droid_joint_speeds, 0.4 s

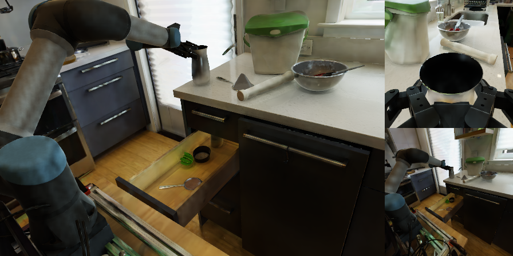R joints -160 -37 57 -110 -157 91, 787 194 132, 32 -86 -39, -94 -35 0, 68. Camera -89 -564 438, 62 61 -50, 65 -75 -12

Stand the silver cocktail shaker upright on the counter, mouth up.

[0.00, 0.01, 0.00, -0.01, 0.00, 0.00, 0.67]
